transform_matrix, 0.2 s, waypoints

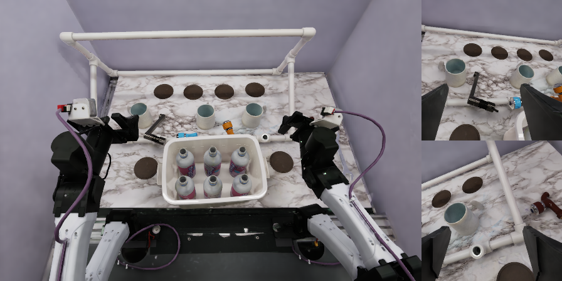R 312 -291 225, 97 -18 -14, -21 -94 -27, 92. L 262 280 336, 99 -11 -4, -10 -97 22, 92. Camera -112 25 855, 49 -1 -87, -2 -100 0
right matrix: 0.084 -0.215 0.973 0.312 -0.290 -0.939 -0.182 -0.291 0.953 -0.267 -0.141 0.225; gripper: 0.092
left matrix: 0.066 -0.096 0.993 0.262 0.212 -0.971 -0.108 0.280 0.975 0.218 -0.044 0.336; gripper: 0.092

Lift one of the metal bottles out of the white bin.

right matrix: 0.344 0.158 0.926 0.247 -0.092 -0.975 0.200 -0.224 0.935 -0.154 -0.321 0.222; gripper: 0.074
left matrix: 0.151 -0.576 0.803 0.221 0.037 -0.809 -0.587 0.192 0.988 0.118 -0.100 0.338
